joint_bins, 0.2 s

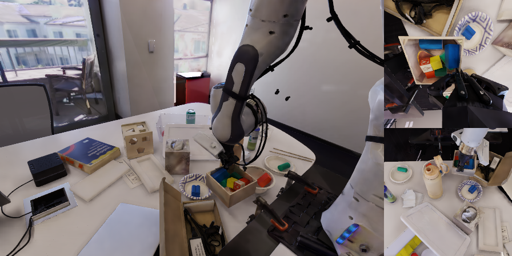R joints 35 26 -25 -149 9 168 100, 409 8 140, -5 -14 -99, 99 -15 -2, 5. Camera 36 535 641, 66 -59 -46, -66 -75 4

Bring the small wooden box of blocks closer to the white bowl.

122 129 131 124 127 134 121 1
